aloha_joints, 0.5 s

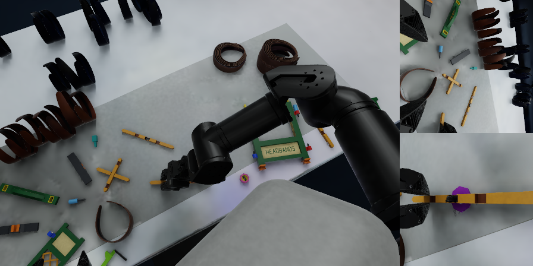R joints -78 -21 114 -99 91 -33 25, 367 68 23, 22 42 -88, -91 42 -2, 12. L joints 57 8 49 -160 28 48 -33, 267 336 225, 78 -23 -59, -28 -96 0, 92. Camera 165 21 872, 34 -17 -93, -44 -90 0
[0.995, 0.138, 0.854, -2.792, 0.488, 0.839, -0.577, 1.00, -1.368, -0.370, 1.990, -1.734, 1.582, -0.569, 0.429, 0.13]

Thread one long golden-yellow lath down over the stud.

[0.995, 0.138, 0.854, -2.792, 0.488, 0.839, -0.577, 1.00, -1.243, -0.405, 1.887, -1.747, 1.357, -0.449, 0.803, 0.00]
